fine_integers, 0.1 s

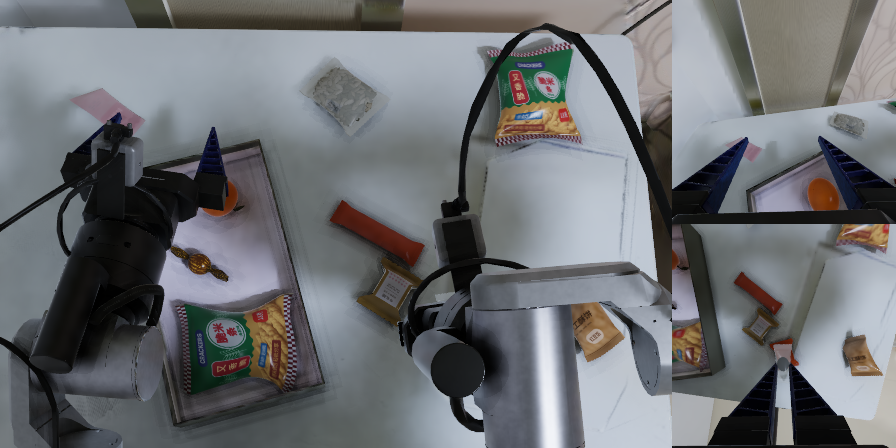R 327 -81 97, 31 5 -95, 17 -98 0, 18. L 534 232 107, 95 -12 -28, -13 -99 -3, 103. Camera 189 38 913, 28 0 -96, 2 -100 0
32701,-8050,9722,-30655,-2671,-4892,1785,53350,23151,10689,24622,-1905,18434,10340

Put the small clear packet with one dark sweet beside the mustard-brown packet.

31332,-5905,9149,-30441,-3718,-4834,400,53350,23151,10689,24622,-1905,18434,10340
